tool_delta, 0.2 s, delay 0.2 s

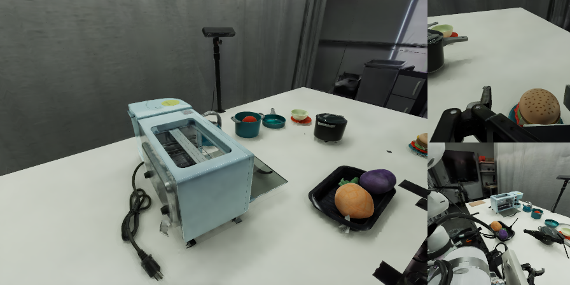R 756 334 608, -24 31 92, 97 0 26, 81. Camera 457, -1 52 86, 100 3 0

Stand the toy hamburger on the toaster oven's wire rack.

R469521478491501502499
